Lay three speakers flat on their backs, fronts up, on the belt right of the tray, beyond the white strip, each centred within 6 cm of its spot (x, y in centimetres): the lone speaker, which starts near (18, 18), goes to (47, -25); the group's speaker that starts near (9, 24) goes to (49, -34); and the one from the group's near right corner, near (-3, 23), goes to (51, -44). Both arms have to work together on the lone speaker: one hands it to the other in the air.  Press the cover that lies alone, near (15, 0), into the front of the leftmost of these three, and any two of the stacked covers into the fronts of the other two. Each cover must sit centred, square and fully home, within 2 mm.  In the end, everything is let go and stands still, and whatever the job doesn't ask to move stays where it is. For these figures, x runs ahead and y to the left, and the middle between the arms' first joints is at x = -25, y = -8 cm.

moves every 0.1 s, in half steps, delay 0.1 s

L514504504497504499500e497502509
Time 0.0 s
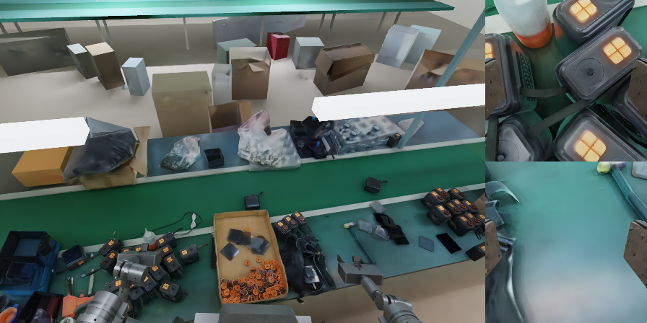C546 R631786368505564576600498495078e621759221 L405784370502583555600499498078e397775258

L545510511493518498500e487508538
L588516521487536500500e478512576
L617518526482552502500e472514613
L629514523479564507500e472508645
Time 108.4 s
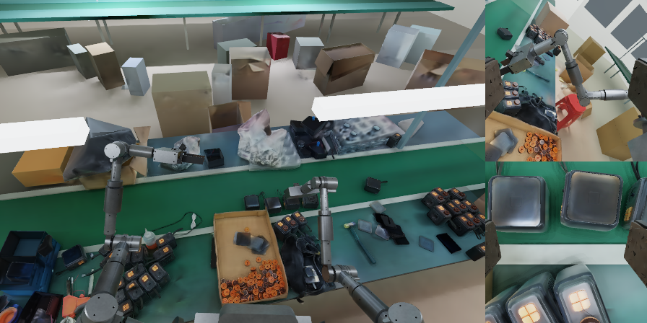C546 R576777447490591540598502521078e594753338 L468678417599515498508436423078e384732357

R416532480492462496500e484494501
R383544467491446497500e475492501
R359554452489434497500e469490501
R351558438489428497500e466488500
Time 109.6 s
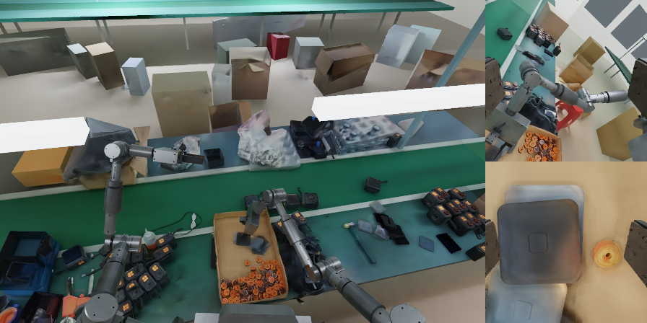C546 R509805409468594492509512599078e579748338 L468678417599515498508436423078e384732357

hold
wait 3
R499504498
R500508494498500501500
R500510492
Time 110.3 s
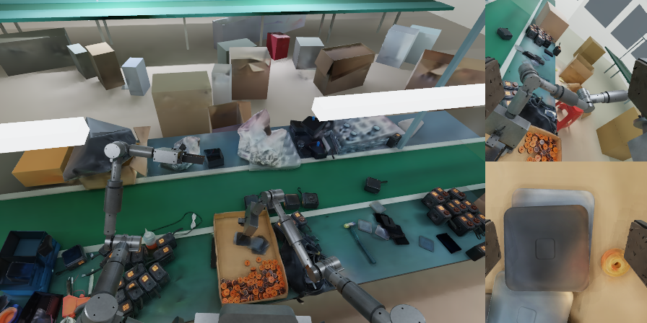C546 R508806409468594492508512599078e579748337 L468678417599515498508436423078e384732357

R499506496
R501504496
R501506496
R501506496498498501500
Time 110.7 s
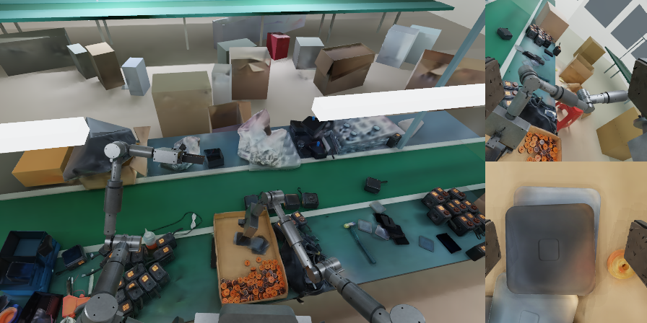C546 R508807408468594491508512599078e579749337 L468678417599515498508436423078e384732357

R501506496
R500506494
R500506494
R501506496
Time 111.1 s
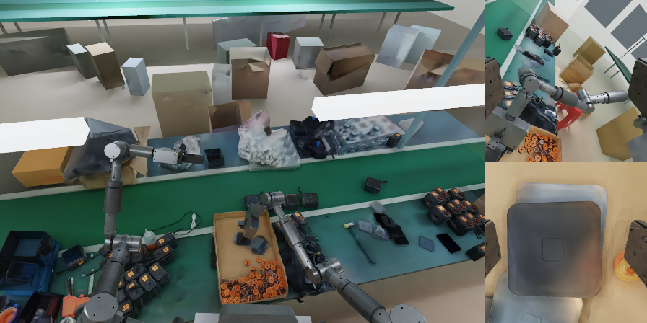C546 R508809407468594490507513599078e579749336 L468678417599515498508436423078e384732357

R499504498
R499504498
R501504496498498501500
R500506494
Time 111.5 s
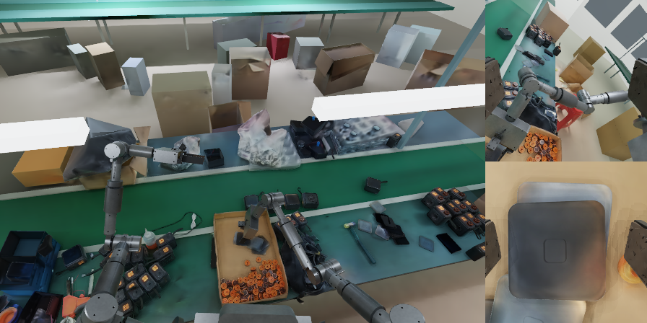C546 R508809406468594490507513599078e579750336 L468678417599515498508436423078e384732357

R501506496
R501506496
R501504497
hold
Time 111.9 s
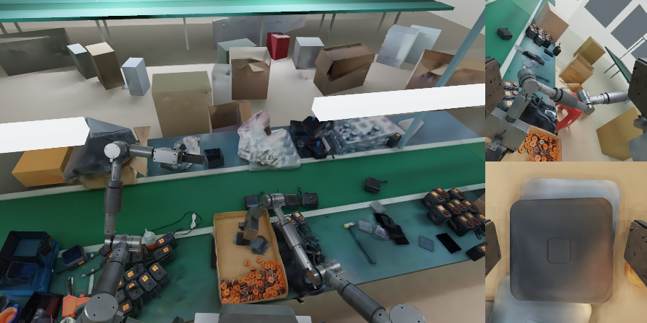C546 R509811405468594489507514599078e579750335 L468678417599515498508436423078e384732357

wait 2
R499502498
R499506498
R499508496
R500506492
R500504492
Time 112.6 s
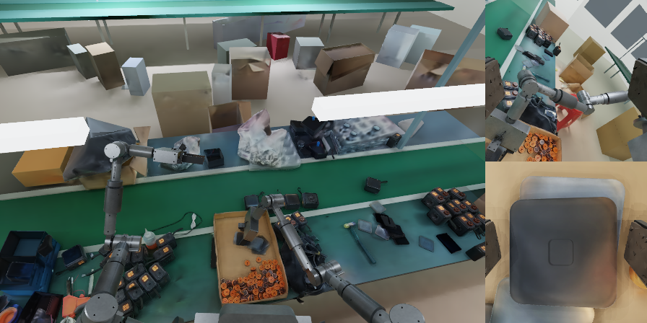C546 R508812404468594489506514599078e579751335 L468678417599515498508436423078e384732357

R500502494
R501504496506498498500
R501508496514498498500
R501508496515498500500
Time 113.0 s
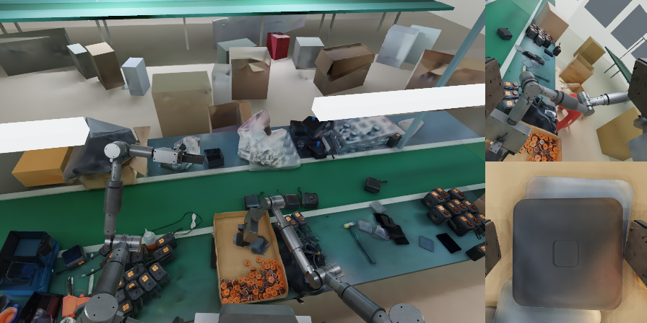C546 R508812403468595493506509599078e580754332 L468678417599515498508436423078e384732357

R501508496513498500500
R499504498506500500491
R499502498502500499491
hold
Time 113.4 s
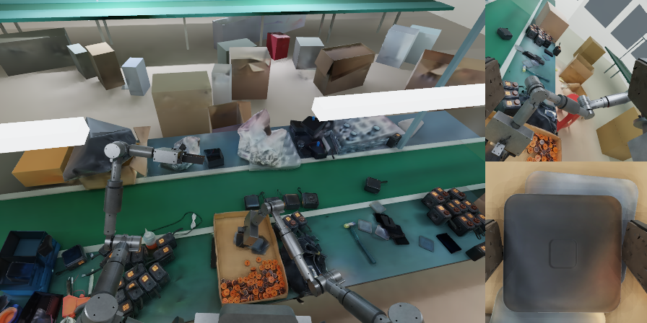C546 R508813403468595498505503600074e580757328 L468678417599515498508436423078e384732357

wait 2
R502494499500500500506
R502486499
R511468507500506500500
R519452513500510500500
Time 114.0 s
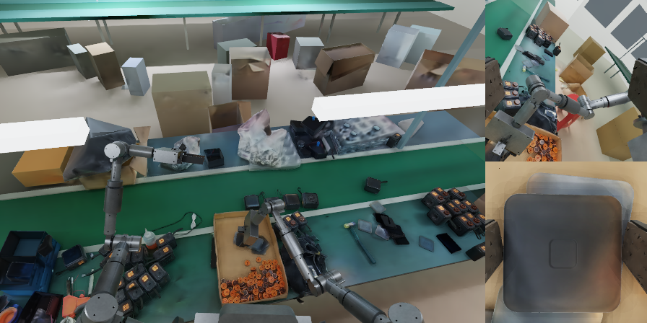C546 R509810403468595499506503600074e581757328 L468678417599515498508436423078e384732357

R532448522503514501500
R542448527503520503500
R536464522503516501500
R526476517502510499500
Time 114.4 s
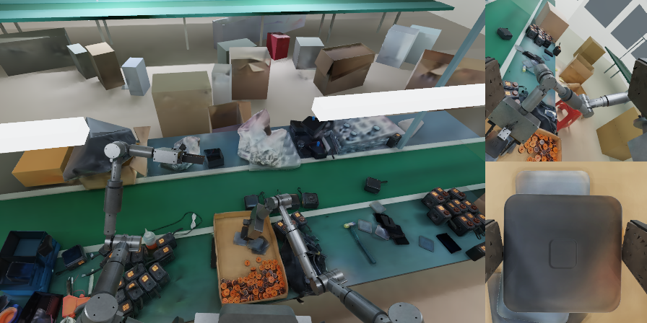C546 R516799408468594505517501598074e583757329 L468678417599515498508436423078e384732357

R513488508
R504496501
R499500498
hold
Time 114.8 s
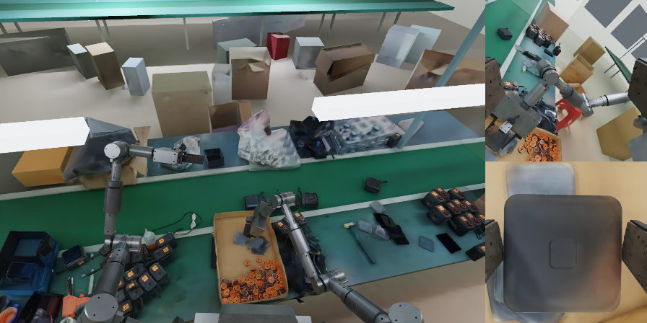C546 R518798409468595506519501598074e584757330 L468678417599515498508436423078e384732357

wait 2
R512498519501510502500e503500501
R544490568506536505500e503498503
R595484623511566507500e506496506
R647482657511588509500e510492512
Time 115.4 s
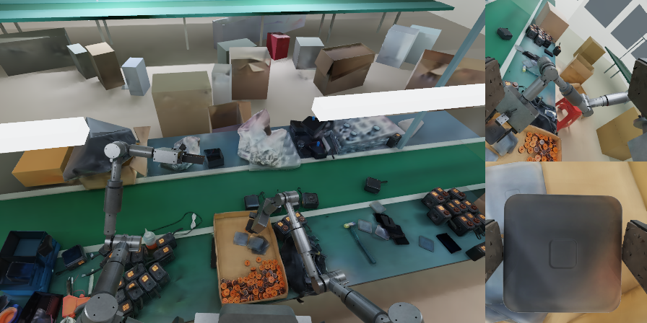C546 R527796423468593518545498589074e584757330 L468678417599515498508436423078e384732357

R703484669512604511500e514490517
R737490648514606510500e515490514
R750500617513602508500e517492514
R741510580511592507500e517492514
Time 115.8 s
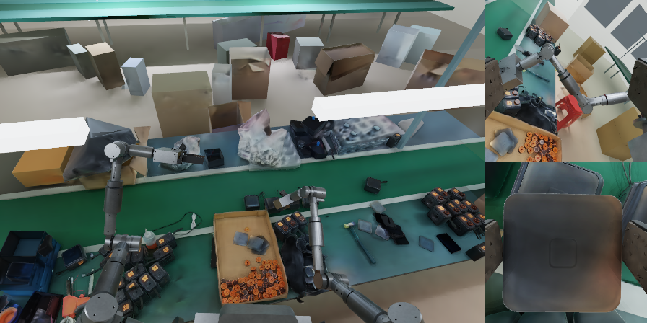C546 R576794455487588545595499530074e587755333 L468678417599515498508436423078e384732357

R696514544508570506500e514494510
R621510519505540503500e508496506
R546504507503514501500e503498503
R509502501
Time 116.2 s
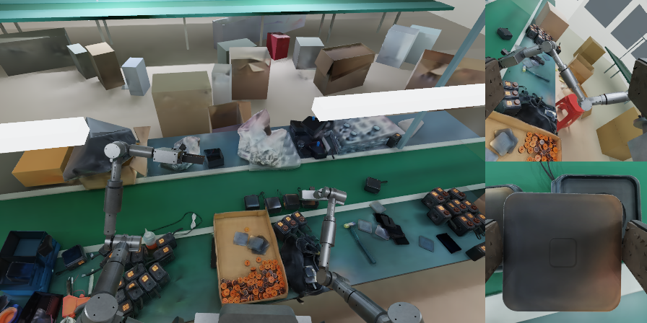C546 R604796461502586551600500496074e589755334 L468678417599515498508436423078e384732357

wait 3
R503502501
R505502503
R503502501
R505502503497498499500
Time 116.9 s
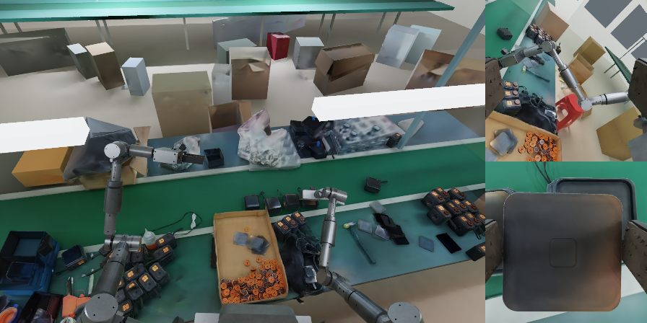C546 R605796461502586551600500496074e590754335 L468678417599515498508436423078e384732357

R505504503
R505504503
R505504503e517506501
R505504503e520506502
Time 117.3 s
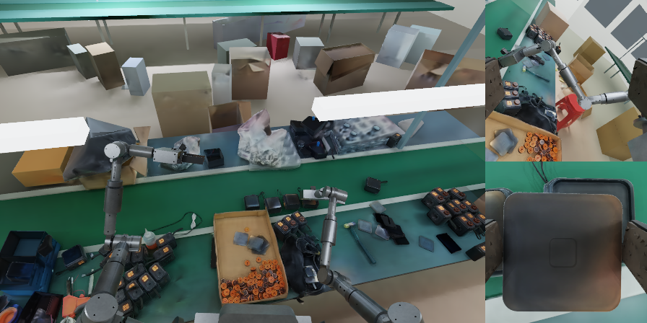C546 R606797462501586551600500497074e591754336 L468678417599515498508436423078e384732357

R507504502
R507502502
R505502503
R505502503500498500500
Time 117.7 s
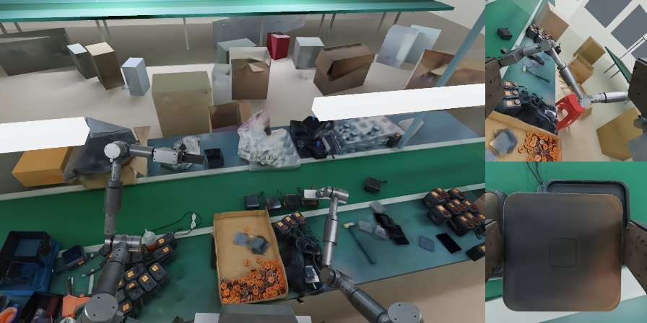C546 R607798462502586550600500497074e593755336 L468678417599515498508436423078e384732357

hold
hold
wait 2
R503504503
R505506509
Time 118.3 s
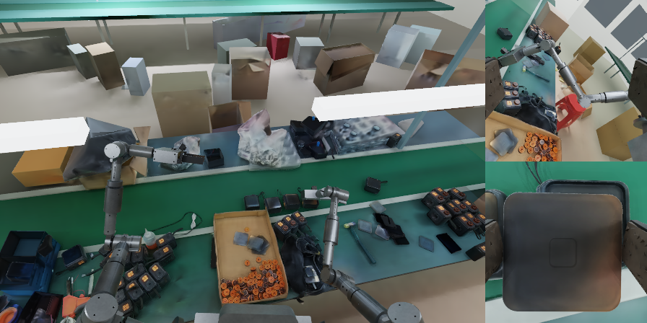C546 R607798463501586550600500498074e594754337 L468678417599515498508436423078e384732357

R509506514
R512506519
R508504512
R507502510
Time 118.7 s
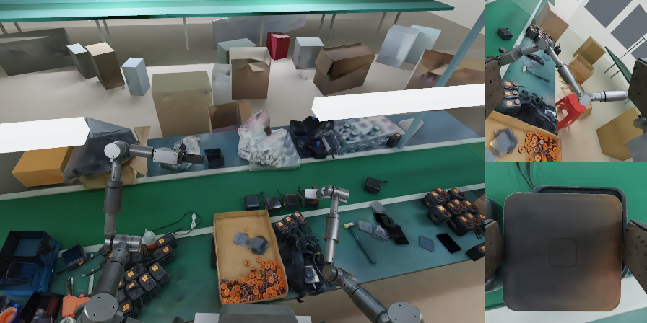C546 R609800465501586550600500498074e596753339 L468678417599515498508436423078e384732357

R510506513497498499500e523492514
R509504514e523494514
R509506510
R506510506
